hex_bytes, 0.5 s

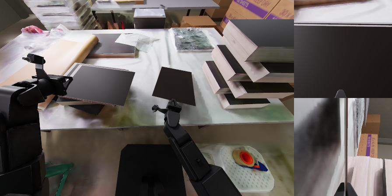R 151 465 263, 27 22 94, 7 -97 21, 2. L -342 303 282, 14 50 86, 99 1 -17, 0. Base. Camera 564, -1 86 52, 100 1 0

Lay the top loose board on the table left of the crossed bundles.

7F871582D8668057F4DD5800800800800800800FF6800800800
